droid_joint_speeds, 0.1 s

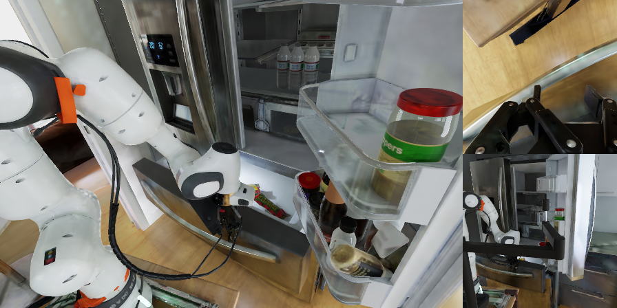R joints -45 -3 6 -159 5 149 -8, 273 -221 199, -9 8 -99, 58 81 2, 60. Camera -146 -475 862, 75 35 -57, 35 -93 -11

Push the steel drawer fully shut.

[0.08, 0.25, 0.00, 0.32, -0.03, -0.01, 0.04, 0.32]
